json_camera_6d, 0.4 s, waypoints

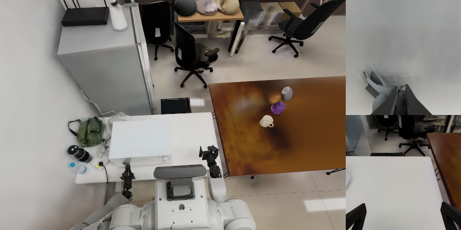R 251 239 1271, -8 -62 78, 100 -7 5, 89. L -342 399 1327, -9 -81 57, 100 -6 6, 9. Camera 1490, 0 -49 -87
{"right": {"position": [0.251, 0.239, 1.271], "rotation": [-0.021, -0.784, -0.620, 0.997, -0.066, 0.050], "gripper": 0.089}, "left": {"position": [-0.342, 0.399, 1.327], "rotation": [0.012, -0.577, -0.817, 0.996, -0.065, 0.060], "gripper": 0.009}}

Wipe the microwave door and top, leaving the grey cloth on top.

{"right": {"position": [0.251, 0.239, 1.271], "rotation": [-0.021, -0.784, -0.620, 0.997, -0.066, 0.049], "gripper": 0.089}, "left": {"position": [-0.277, 0.392, 1.325], "rotation": [0.000, -0.568, -0.823, 0.998, -0.049, 0.034], "gripper": 0.000}}
